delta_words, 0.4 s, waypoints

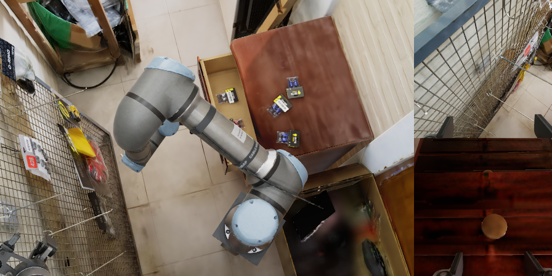R 8 1838 549, 80 57 19, -24 0 97, 70. L -392 1152 12, -39 88 29, 58 -1 82, 87. Camera 1764, 0 97 24, 100 0 0

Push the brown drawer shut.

R right 35 up 1 away 9 tipright 1
